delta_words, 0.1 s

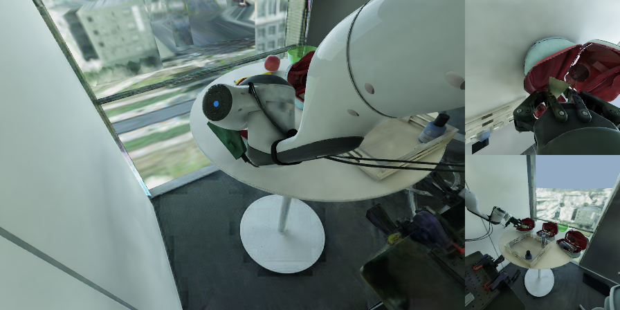R 60 435 607, 30 64 71, -58 -47 67, 36. Camera 500, -5 70 71, 100 8 0

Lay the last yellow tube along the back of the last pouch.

R left 6 down 14 away 9 ccw 1 close 36
